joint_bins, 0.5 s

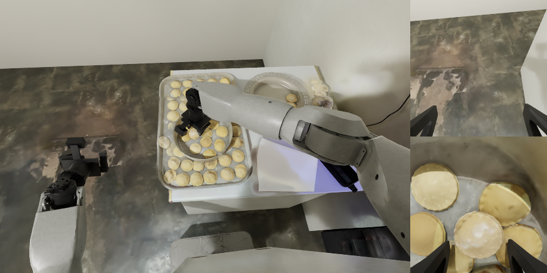R joints -54 -14 82 59 21 0 72, 590 39 45, -14 9 -99, 71 71 -3, 58. L joints -23 17 14 -112 8 38 9, 477 414 145, 80 7 -60, -2 -99 -13, 89. Torso joints -137. Base. Head -6 63. Camera 166 52 814, 45 -6 -89, -11 -99 1

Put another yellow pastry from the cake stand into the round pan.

125 122 126 147 125 120 140 164 128 128 128 128 128 128 128 252 128 128 128 128 128 128
